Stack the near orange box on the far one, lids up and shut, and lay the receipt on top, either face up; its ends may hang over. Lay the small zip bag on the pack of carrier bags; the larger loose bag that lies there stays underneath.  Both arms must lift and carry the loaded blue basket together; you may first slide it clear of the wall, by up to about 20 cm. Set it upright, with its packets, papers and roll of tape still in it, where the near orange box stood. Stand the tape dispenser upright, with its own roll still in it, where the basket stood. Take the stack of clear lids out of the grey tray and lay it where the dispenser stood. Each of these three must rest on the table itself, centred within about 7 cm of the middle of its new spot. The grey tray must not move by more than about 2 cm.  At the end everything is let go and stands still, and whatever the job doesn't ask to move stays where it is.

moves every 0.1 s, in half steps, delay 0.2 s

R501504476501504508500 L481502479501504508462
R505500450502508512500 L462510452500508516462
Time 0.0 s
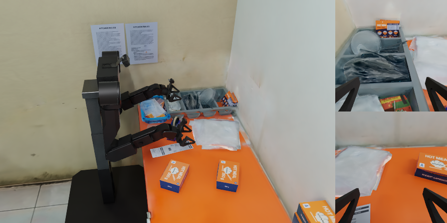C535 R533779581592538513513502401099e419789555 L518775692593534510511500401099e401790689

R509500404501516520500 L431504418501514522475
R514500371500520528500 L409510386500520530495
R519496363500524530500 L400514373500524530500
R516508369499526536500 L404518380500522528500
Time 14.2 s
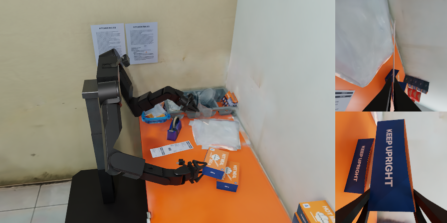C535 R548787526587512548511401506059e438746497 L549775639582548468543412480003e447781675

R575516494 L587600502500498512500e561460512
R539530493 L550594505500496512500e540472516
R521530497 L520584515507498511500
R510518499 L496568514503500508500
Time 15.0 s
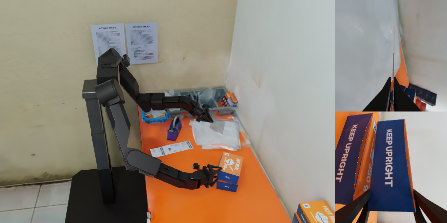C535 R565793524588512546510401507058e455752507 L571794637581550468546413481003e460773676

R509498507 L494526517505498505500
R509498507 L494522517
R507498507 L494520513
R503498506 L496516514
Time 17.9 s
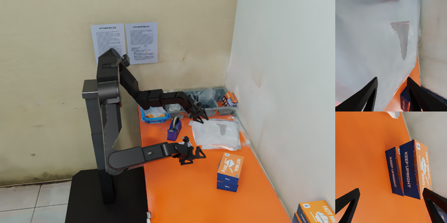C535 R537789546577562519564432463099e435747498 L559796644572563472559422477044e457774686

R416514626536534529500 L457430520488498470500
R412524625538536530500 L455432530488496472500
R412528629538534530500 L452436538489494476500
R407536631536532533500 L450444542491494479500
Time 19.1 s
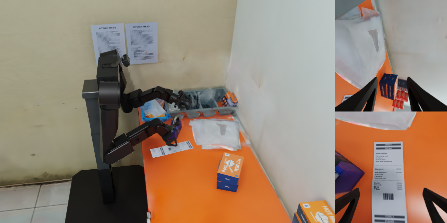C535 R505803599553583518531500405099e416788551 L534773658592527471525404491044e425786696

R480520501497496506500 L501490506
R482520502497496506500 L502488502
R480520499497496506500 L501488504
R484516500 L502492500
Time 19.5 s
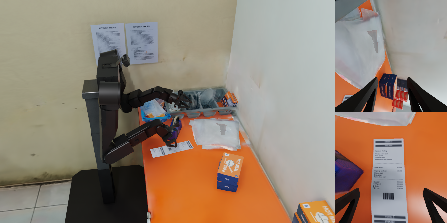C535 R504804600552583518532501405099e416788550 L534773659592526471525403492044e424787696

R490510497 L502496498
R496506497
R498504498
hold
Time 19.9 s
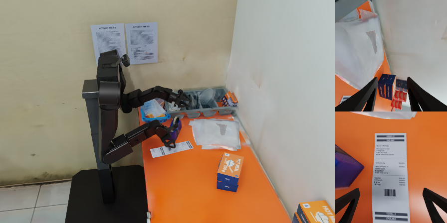C535 R502806600551584518533500405099e414788550 L534772659592525471524403492044e424787695

hold
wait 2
L497498504e494502499
L486498516497498494500e475506492
L469494534494498487500e442512484
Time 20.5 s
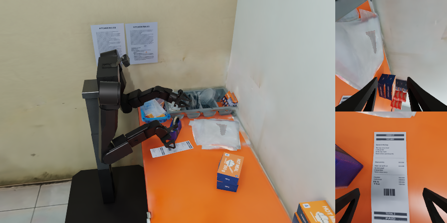C535 R502806599550585518533500406099e414788550 L534772659592525471524403492044e422787695

L444504553496496485500e409516475
L426504570501494480500e387514468
L404502580507494479500e368508462
L381510587517494482500e355496456
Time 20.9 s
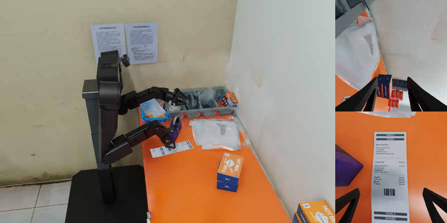C535 R502806599550585518533500406099e414788550 L527770666595514471513401494044e411789691

L361514584526496485500e347482453
L346520574537498493500e345468450
L340526561546502502500e352454449
L340526547551508511500e363444451
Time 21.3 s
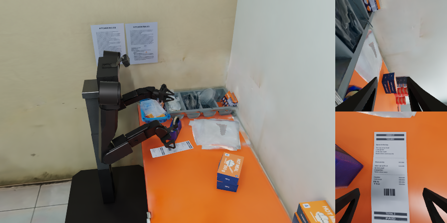C535 R502806599550585518533500406099e414788549 L503772682596506473500402478044e383787683

L348528536552512519500e379438455
L361526525547512523500e397438459
L381522516541512522500e418442464
L408516509531510520500e439452473
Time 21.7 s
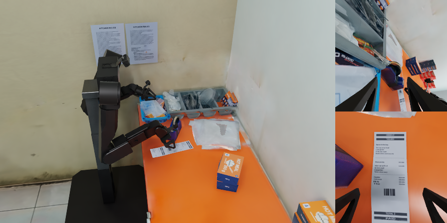C535 R502806599550585518533500406099e414788549 L472779689592525470504417444044e357777673

L445508506518506513500e466472485
L480498501508502503500e489490494
L498496502
L500496498
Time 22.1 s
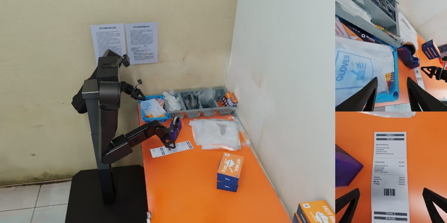C535 R502806599550585518533500406099e414788549 L456783691586542470509430429044e346769668

hold
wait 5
R500520500
R498540502
R490564501
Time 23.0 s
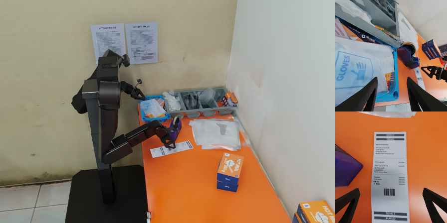C535 R502807600551584518533500406099e414788549 L456782691586542471509431428044e346769668

R490572501
R492554501
R494530501
R499508504
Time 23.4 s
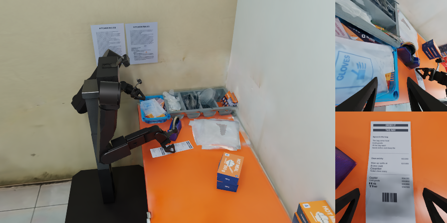C535 R501817600551584518533500406099e412788549 L456782691586542471509431428044e346769668

R500506502
R500506502
R498506502
R498506502
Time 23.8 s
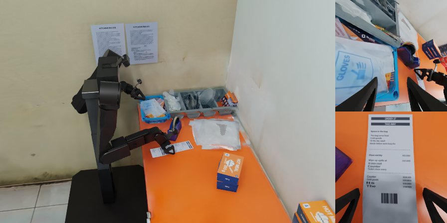C535 R501819600551584518533500406099e411788549 L456782691586542471509431428044e346769668

R498506502
R498506502
R498506502
R500506502
R498506502
R498506502
R498506502
R498506502
R498506502500500502492
R498506502500500502492
R500504500500502502485
R501504496500502502485
R501504496500502502485
R501498496500502500485
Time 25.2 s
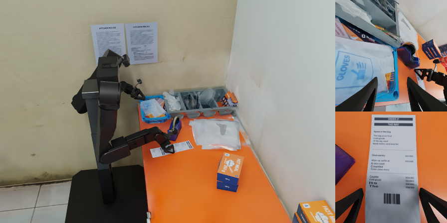C535 R501819601551584519534500406085e411788549 L456782691586542471509431428044e346769668

R501498496500502500492
R501498496500502500492
R500482498500502502492
R500466498
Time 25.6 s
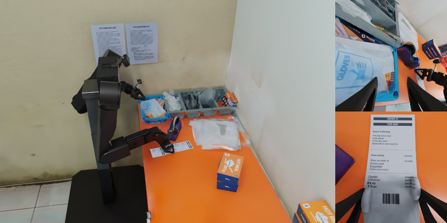C535 R501819600551584519534500406082e411788549 L456782691586542471509431428044e346769668

R506430499
R516398498503500490490
R544362486507496479490
R569340467510496471490
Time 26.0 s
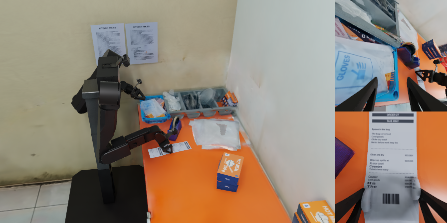C535 R497817599544589516533501406082e413788549 L456782691586542471509431428044e346769668

R595328440509496463490
R594332434509494461490
R593338428507494463490
R591342428507494465490
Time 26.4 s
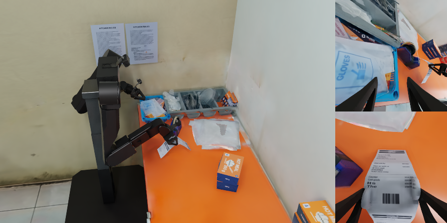C535 R508795594551582524537504407082e422786542 L456782691586542471509431428044e346769668

R599356423505496466490e593438412
R602374417504496470490e588424405
R610408404499496480490
R615432401500496486490
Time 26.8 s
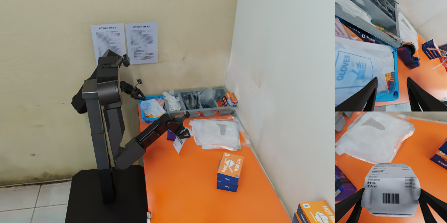C535 R525771582562570534544504410082e438777529 L456782691586542471509431428044e346769668

R619456399501498490490
R620468391499500494490
R620480391498500498490e566424459
R619482395498500498490e571422469
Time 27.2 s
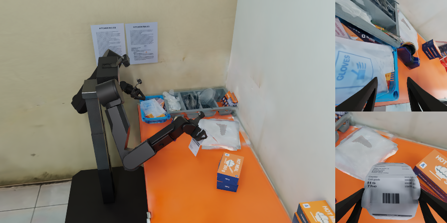C535 R549761562565565539550502413082e452762516 L456782691586542471509431428044e346769668

R617488399498498500490
R616492403500498500490
R594520418497500506490
R570544431492504511490
